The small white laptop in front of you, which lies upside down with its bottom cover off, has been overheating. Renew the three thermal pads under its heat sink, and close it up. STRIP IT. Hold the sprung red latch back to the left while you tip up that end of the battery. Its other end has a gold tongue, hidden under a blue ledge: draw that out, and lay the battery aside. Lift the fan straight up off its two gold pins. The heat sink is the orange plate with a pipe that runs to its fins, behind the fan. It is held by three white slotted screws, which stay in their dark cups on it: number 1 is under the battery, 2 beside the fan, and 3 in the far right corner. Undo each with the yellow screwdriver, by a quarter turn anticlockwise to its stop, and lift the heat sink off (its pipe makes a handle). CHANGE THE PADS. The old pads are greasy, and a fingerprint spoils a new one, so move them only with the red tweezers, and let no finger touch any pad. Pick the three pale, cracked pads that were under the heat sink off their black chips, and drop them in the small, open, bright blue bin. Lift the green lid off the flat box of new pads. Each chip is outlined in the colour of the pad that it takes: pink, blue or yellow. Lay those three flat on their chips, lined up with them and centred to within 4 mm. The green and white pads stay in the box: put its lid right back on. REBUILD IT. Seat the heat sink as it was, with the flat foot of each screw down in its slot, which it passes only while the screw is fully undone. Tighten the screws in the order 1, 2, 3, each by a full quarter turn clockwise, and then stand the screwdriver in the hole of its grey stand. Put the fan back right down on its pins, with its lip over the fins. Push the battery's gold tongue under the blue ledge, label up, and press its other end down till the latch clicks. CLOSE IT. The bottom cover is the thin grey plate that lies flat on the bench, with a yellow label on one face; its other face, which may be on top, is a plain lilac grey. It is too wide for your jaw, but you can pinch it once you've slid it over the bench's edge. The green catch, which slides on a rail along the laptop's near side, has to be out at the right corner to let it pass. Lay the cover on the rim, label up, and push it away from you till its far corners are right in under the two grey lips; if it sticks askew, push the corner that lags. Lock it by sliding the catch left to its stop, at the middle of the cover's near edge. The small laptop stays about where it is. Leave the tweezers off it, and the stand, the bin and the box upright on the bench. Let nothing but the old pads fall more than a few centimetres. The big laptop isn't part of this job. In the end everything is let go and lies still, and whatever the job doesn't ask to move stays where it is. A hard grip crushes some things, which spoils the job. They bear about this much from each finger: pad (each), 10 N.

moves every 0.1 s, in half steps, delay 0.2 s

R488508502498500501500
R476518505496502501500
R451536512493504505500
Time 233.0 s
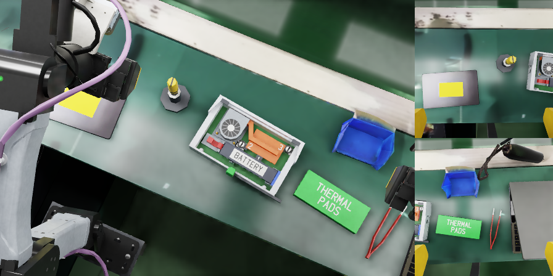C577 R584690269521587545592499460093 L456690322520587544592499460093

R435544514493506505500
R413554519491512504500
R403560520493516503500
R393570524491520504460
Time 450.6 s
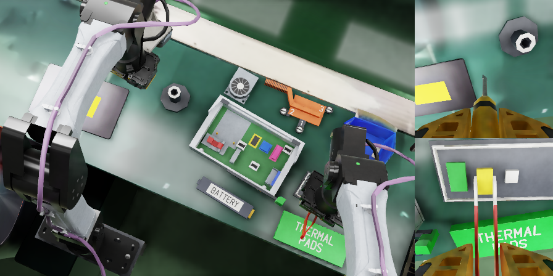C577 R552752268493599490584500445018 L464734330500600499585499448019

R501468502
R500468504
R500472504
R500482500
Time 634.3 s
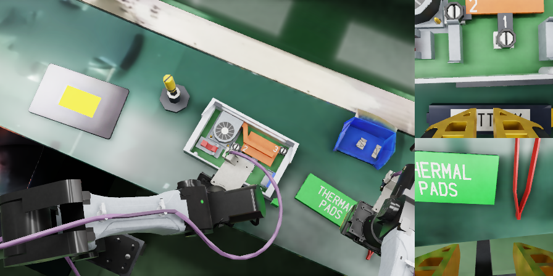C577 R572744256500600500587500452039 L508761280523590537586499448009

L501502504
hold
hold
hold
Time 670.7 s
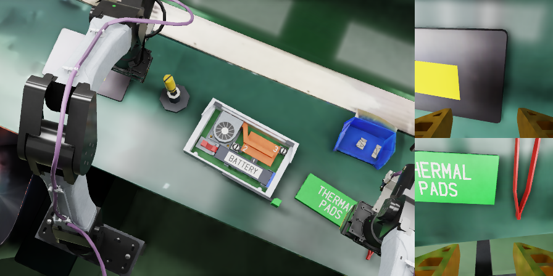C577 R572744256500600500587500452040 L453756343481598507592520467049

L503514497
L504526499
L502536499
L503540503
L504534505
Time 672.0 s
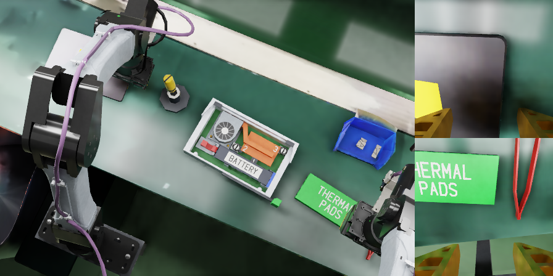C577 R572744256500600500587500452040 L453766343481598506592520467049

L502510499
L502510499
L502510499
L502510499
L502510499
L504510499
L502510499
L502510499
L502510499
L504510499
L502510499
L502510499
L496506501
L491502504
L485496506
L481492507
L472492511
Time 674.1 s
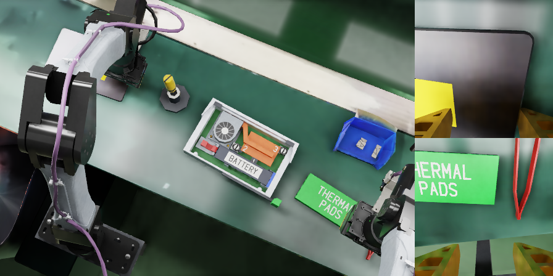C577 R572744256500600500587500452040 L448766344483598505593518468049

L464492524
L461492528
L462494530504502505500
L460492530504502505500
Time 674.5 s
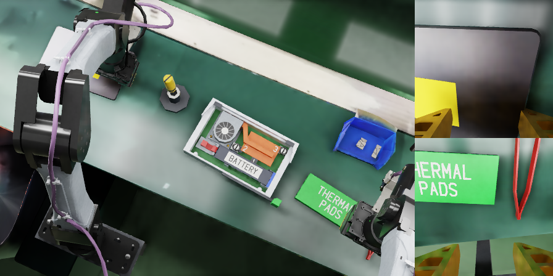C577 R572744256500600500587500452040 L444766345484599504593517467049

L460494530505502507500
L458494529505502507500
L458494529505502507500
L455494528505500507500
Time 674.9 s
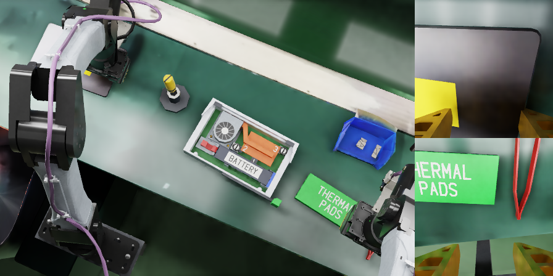C577 R572744256500600500587500452040 L439766346485599504593516467050

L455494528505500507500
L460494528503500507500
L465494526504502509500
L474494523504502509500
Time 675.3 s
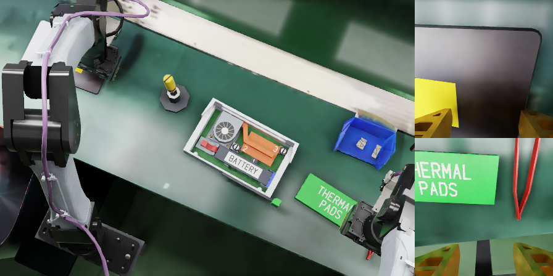C577 R572744256500600500587500452040 L434766348485599504593515467050

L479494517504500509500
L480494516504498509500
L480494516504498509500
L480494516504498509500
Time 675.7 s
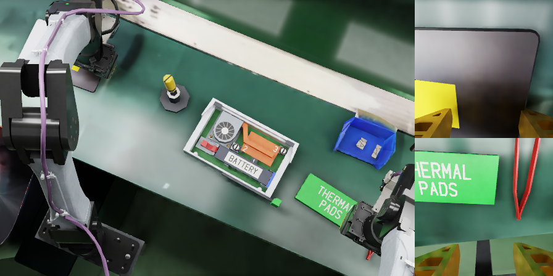C577 R572744256500600500587500452040 L434766349485599504593515465050

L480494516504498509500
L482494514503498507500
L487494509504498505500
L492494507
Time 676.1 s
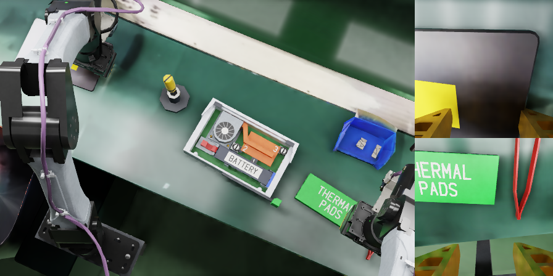C577 R572744256500600500587500452040 L432766350484599504593517466050

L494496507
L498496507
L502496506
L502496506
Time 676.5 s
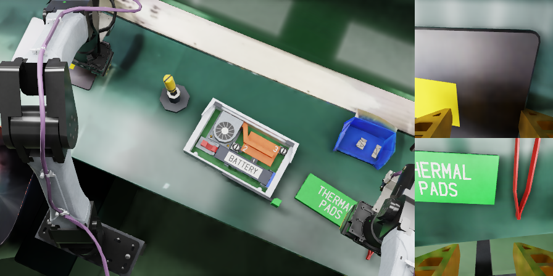C577 R572744256500600500587500452040 L431766350482598505592518467050

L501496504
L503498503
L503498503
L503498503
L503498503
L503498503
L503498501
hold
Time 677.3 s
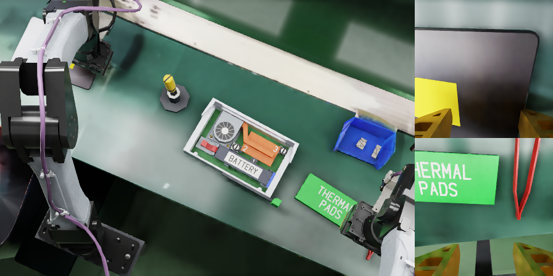C577 R572744256500600500587500452040 L431766351482598506592519467050

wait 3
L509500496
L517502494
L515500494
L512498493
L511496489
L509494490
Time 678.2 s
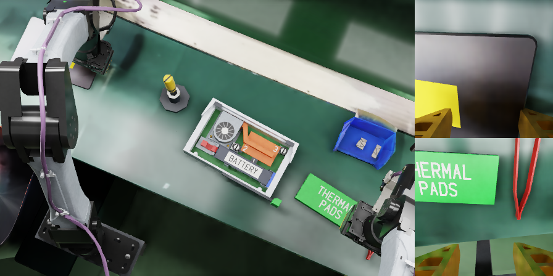C577 R572744256500600500587500452040 L431766352482598507592520467050

L508484488
L509474490
L509460490
L509448490
L503444492500484500500
L500440496501472502500
L491448504506446504500
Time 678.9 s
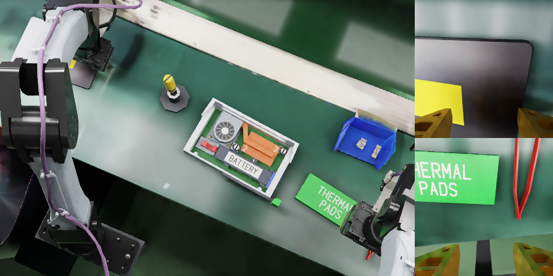C577 R572744256500600500587500452040 L431763353482598508593520468050

L481458507507424506500
L475474507507408506500
L471490507503398507500
L468504501500392506500
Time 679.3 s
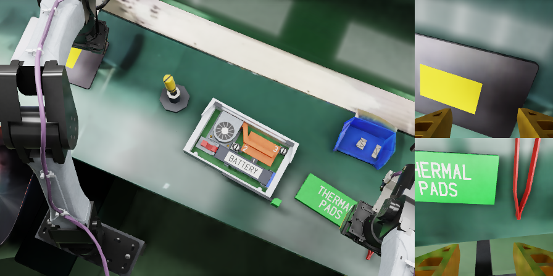C577 R572744256500600500587500452040 L430753360479597512597522496050

L463506499498388507500
L460500496501386508500
L462498495501388508500
L466498490499394509500
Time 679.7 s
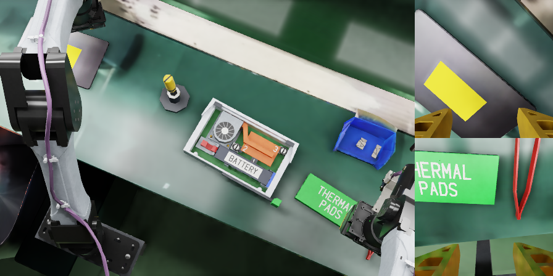C577 R572744256500600500587500452040 L426752368474596507587520545050

L469502486497402508500
L472510478492412507500
L475516473490420506500
L481530462485442506500
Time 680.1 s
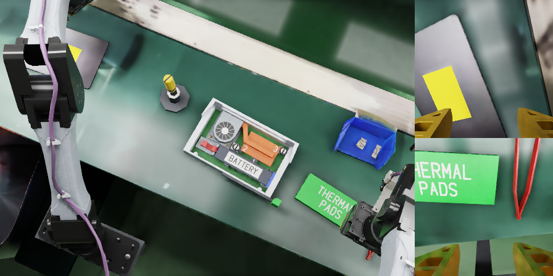C577 R572744256500600500587500452040 L422750374472596503557514581050

L487540456482460505500
L493540453482476505500
L493540460482484505500
L493534464482490505500
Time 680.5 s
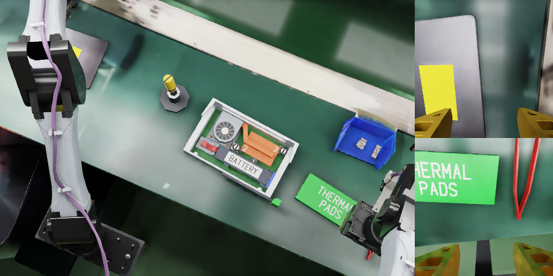C577 R572744256500600500587500452040 L420752374472596497538514592050

L494522474487492505500
L493520475487494505500
L493520475487494505500
L493522475487494505500
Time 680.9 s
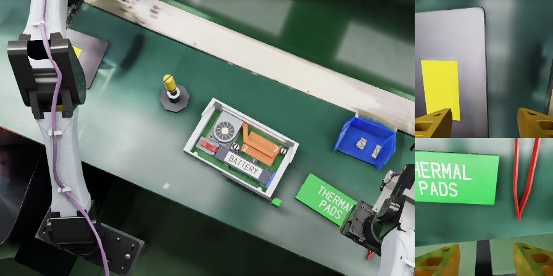C577 R572744256500600500587500452040 L420754373472596495536515592050

L493520475487494505500
L494520474488496502500
L497516475488498502500
L497508482492498501500
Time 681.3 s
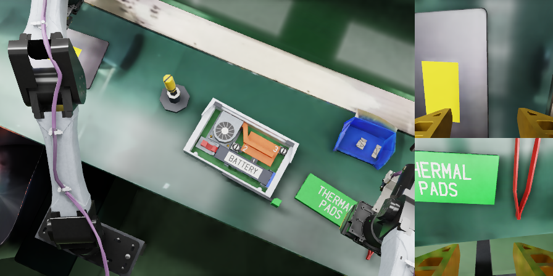C577 R572744256500600500587500452040 L420755372470595493534517592050

L499500492
L500498494
L500498496
hold
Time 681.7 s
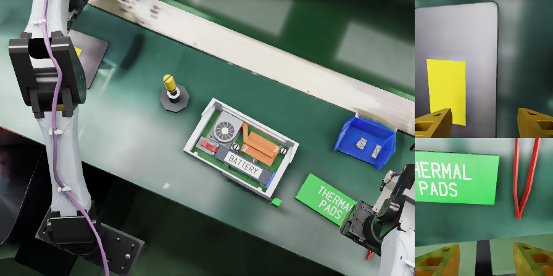C577 R572744256500600500587500452040 L419757370470595490533520592050

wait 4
L501496502
L501496502
L501496502
L498508501
L496520500
L494530502
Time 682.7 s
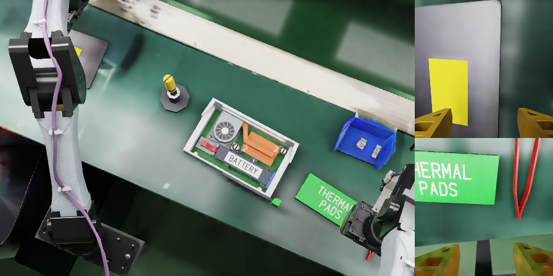C577 R572744256500600500587500452040 L419757369470595489533522592050

L492528514508502499500
L494520524513502499500
L497516525513504499500
L499508526513504499500
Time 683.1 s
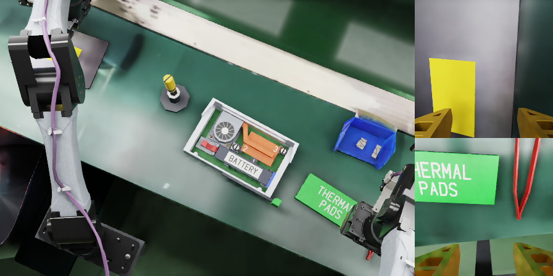C577 R572744256500600500587500452040 L418763366470594484532526591050

L499506526513504499500
L501506525513504499500
L500508523511504500500
L502508521511504500500
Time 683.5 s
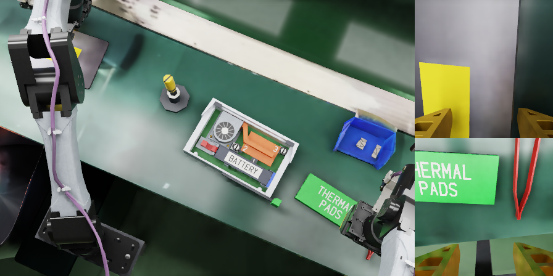C577 R572744256500600500587500452040 L418766366470594485532525592050

L500510522511504500500
L500510522511504500500
L500510522508504499500
L500510522508504499500
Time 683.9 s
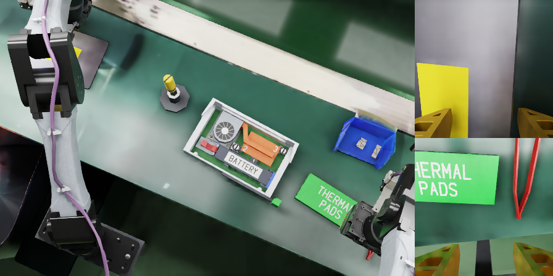C577 R572744256500600500587500452040 L418766366470594486532524592050

L502510521508504499500
L502510521508504499500
L502510521508504499500
L501510519508504499500
L501510519508502499500
L501510519508502499500
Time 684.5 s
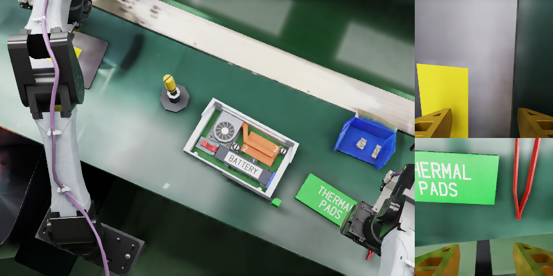C577 R572744256500600500587500452040 L418766366470594486533524591050

L503510518508500499500
L503510518508500499500
L501510519508500499500
L503510518508500499500
L501510519508500499500
L503510518508500499500
L503510518508500499500
L500504511508500499500
L498500505508500499500
L496494500506500500500
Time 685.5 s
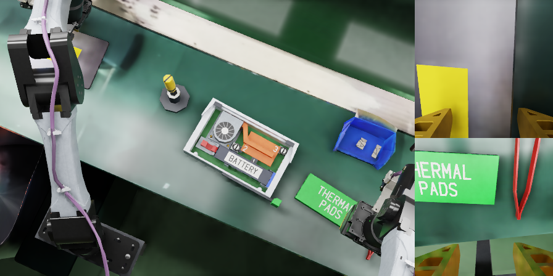C577 R572744256500600500587500452040 L418766366470594486533524591050

L493488494
L491488487
L487488477
L483488468
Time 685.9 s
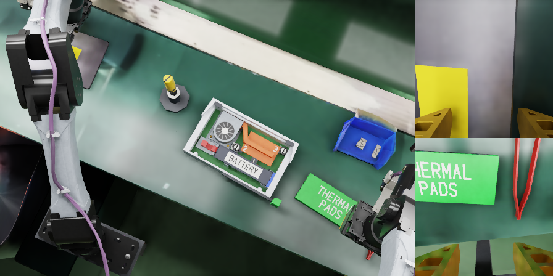C577 R572744256500600500587500452040 L418766366470595489534521592050

L480488460
L480488454
L481488450
L482488449493500498500
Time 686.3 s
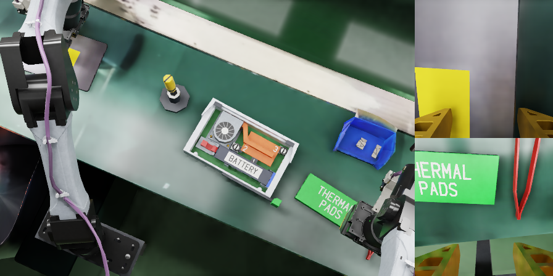C577 R572744256500600500587500452040 L416766363470595493533518593050

L484488448493500498500
L484488448493500498500
L484486446491502499500
L484486448491502499500
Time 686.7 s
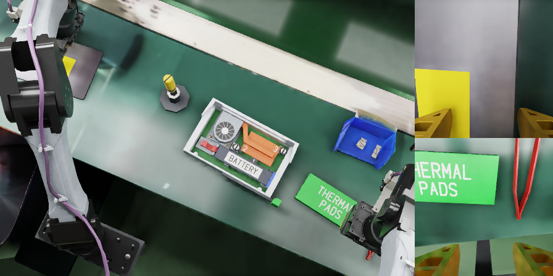C577 R572744256500600500587500452040 L414766358470595493533517593050

L486488447491502499500
L486488447491500499500
L485488446491500499500
L485488444491500499500
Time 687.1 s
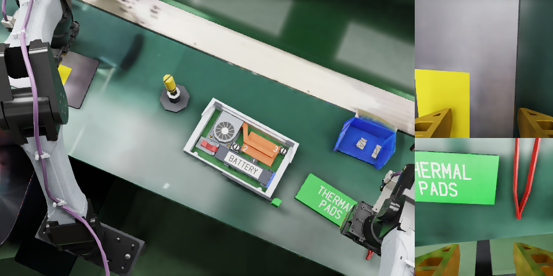C577 R572744256500600500587500452040 L412766353470595493533517593050

L485488444491502499500
L487488449491502499500
L490488457492502501500
L493488466492502501500
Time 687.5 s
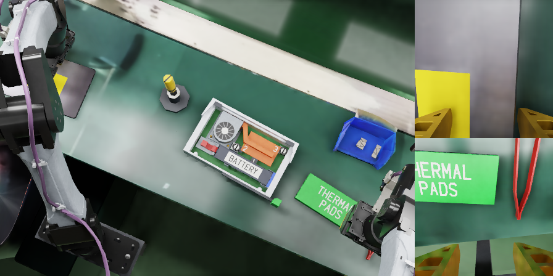C577 R572744256500600500587500452040 L410766348470595493533517593050

L496486472492502501500
L496486474491500499500
L496486474491500499500
L496486474491500499500
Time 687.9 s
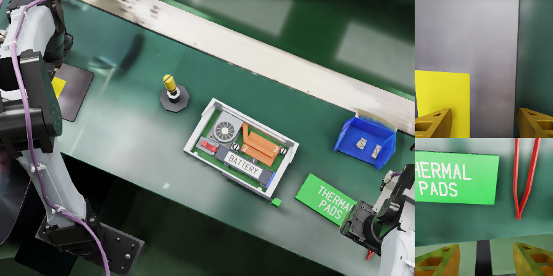C577 R572744256500600500587500452040 L409766347470595494533516593050

L496486472491500499500
L499488475491500499500
L501488480492500501500
L504488488
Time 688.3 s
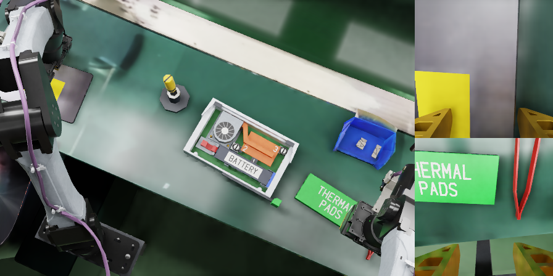C577 R572744256500600500587500452040 L409766345470595492533518593050

L503488497
L503490503
L501492508
L500494511
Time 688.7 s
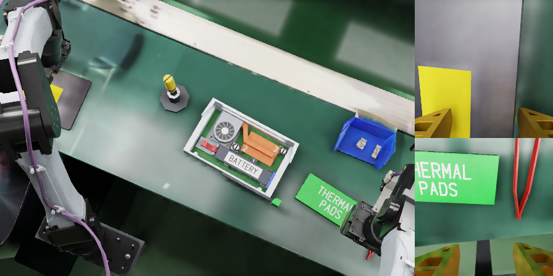C577 R572744256500600500587500452040 L409765342471595488533522592050

L498496511
L500496511
L498496511
L497496510
L499498509
L499498509
L500498511
L499500509
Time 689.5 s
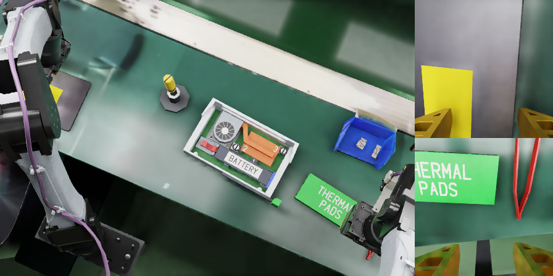C577 R572744256500600500587500452040 L408764342470595488533522592050

L501500508
L501500508
L501500508
L501500508
L501500508
L500500506
hold
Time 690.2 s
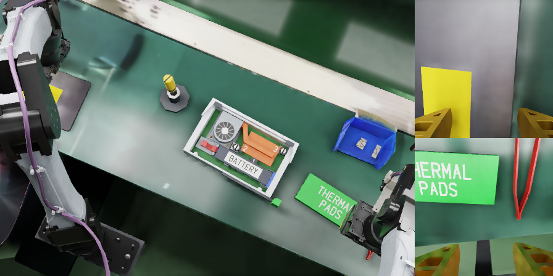C577 R572744256500600500587500452040 L408764343470595489533521592050

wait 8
L502506499
L502508499
L502510499
L501512497
L501512497
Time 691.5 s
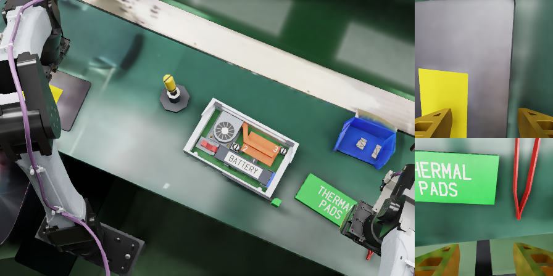C577 R572744256500600500587500452040 L408764344469595490533520592050

L502512495
L499510487
L498510479
L496508472
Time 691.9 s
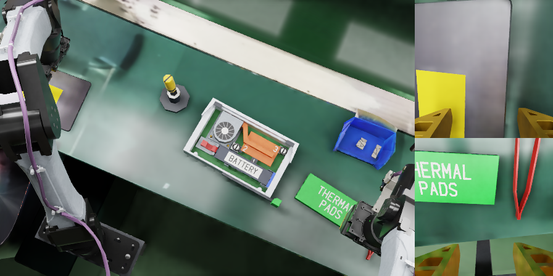C577 R572744256500600500587500452040 L408764344469595491533520592050

L495506464
L492502462
L487500462
L486502458
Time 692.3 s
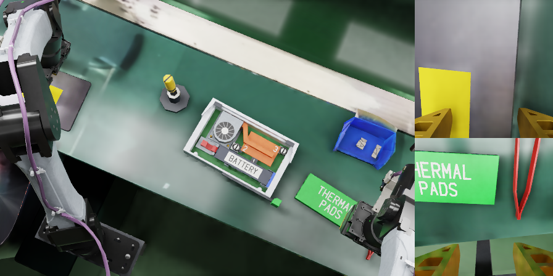C577 R572744256500600500587500452040 L408765342469595491533520592050

L485506454
L488506458497504497500
L486506458
L487504460
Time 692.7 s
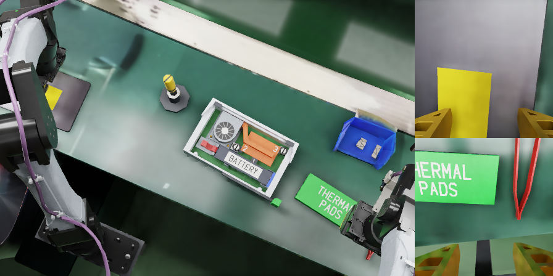C577 R572744256500600500587500452040 L406764337469595490531520593050

L489506461
L489506461497504497500
L491508461497504497500
L490508459497504497500
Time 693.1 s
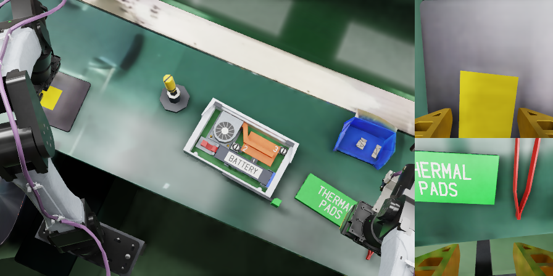C577 R572744256500600500587500452040 L404764333469595491531519593050

L490508459497504497500
L493508464497504497500
L492508469497506499500
L497508475497506499500
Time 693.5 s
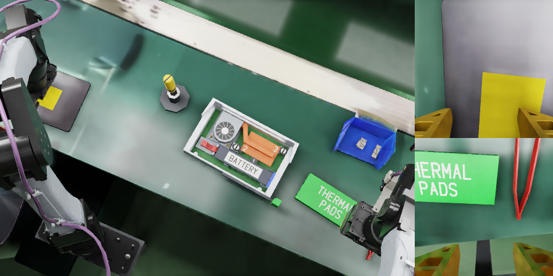C577 R572744256500600500587500452040 L402764328470595490531519593050

L499508481497504497500
L499506485
L501508485
L501506487
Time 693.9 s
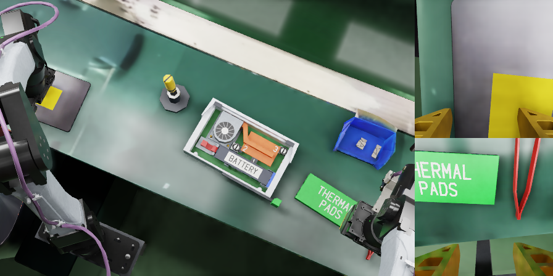C577 R572744256500600500587500452040 L402764327469595491532519593050

L501506487
L501506487
L503506490
L504504494
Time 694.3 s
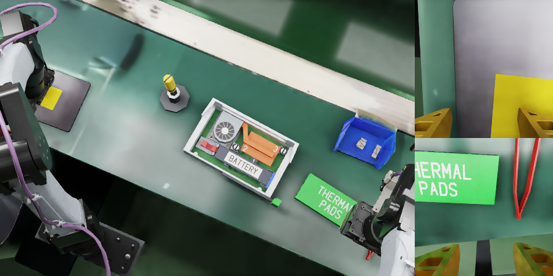C577 R572744256500600500587500452040 L401764326470595491533520592050

L502504495
L502504495
L503504497
L503504497
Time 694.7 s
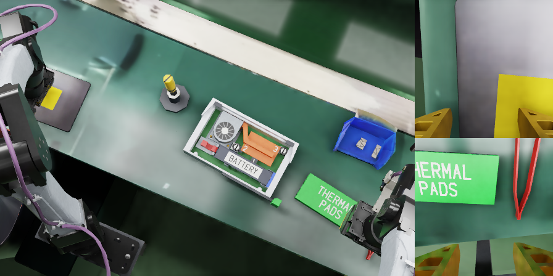C577 R572744256500600500587500452040 L401764326470595491533519592050

L503504497
L503504497
L503504497
L503504497
L503504497
L504490499
L504476500
L513456516495500491500
L520438535492498486500
L524434563494496483500
L534452566489496476500
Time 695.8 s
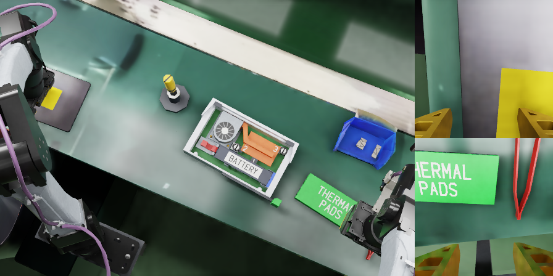C577 R572744256500600500587500452040 L402760327473596490534519592050

L544476552481494473500
L546482542479494474500
L543486535481492477500
L540492532483492479500
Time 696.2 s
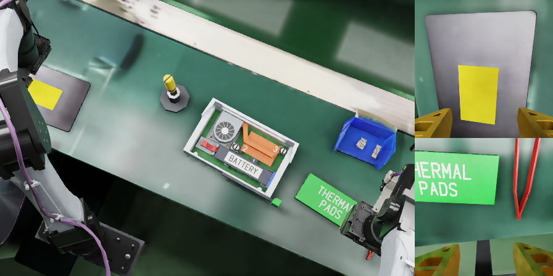C577 R572744256500600500587500452040 L405753340484598489536517592050

L532510516485494484500
L523524504487494490500
L515528494489494494500
L510526498493496498500
